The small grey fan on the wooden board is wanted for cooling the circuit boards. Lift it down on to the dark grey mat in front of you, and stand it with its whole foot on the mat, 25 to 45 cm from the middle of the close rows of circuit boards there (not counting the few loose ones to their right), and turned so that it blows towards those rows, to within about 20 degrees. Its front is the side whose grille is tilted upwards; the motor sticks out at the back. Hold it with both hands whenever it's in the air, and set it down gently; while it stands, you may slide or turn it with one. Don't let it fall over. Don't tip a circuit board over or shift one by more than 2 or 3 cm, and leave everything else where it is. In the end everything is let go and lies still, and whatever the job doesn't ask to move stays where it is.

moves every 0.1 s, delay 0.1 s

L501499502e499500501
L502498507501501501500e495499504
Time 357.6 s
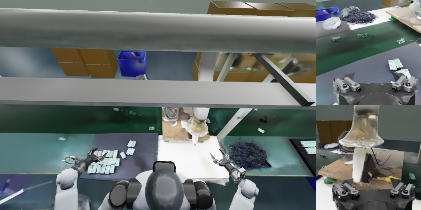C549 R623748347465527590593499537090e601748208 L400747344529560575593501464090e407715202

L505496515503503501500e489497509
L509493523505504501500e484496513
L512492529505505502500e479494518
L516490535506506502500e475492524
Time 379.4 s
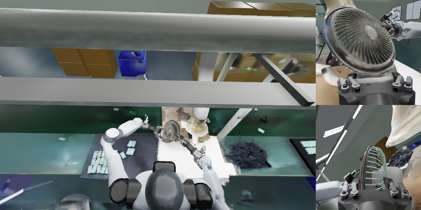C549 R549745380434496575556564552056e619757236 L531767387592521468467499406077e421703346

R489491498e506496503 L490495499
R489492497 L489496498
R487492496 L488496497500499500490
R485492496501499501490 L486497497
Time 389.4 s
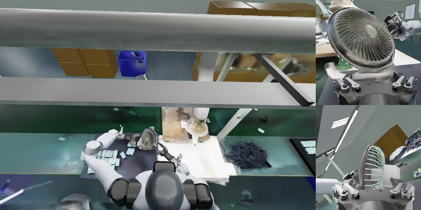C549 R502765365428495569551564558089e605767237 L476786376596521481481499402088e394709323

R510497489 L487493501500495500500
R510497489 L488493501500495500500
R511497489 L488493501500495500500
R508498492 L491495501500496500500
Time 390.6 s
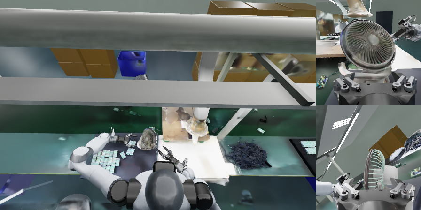C549 R512761356428495569551564558089e613756228 L463778376598521500501499400088e383702309

R505480493e502492491 L489474498500494500500
R502483496e499496494 L498478497
R501490499 L503487499
R500495500 L501494500
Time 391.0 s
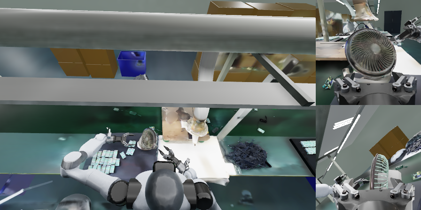C549 R514755354428495569551564558089e615753225 L459770376598521507507499400088e379698300

hold
hold
hold
hold
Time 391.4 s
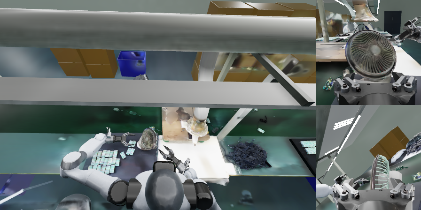C549 R514754354428495569551564558089e615753225 L459769376598521507507499400088e379697299

hold
hold
hold
hold
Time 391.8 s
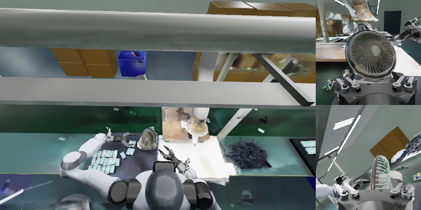C549 R514754354428495569551564558089e615753225 L459769376598521507507499400088e379697299

hold
hold
hold
hold
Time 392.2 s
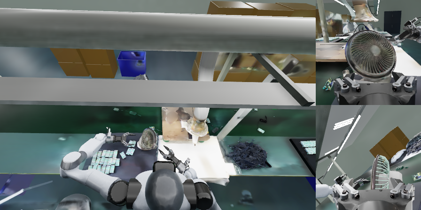C549 R514754354428495569551564558089e615753225 L459769376598521507507499400088e379697299

done
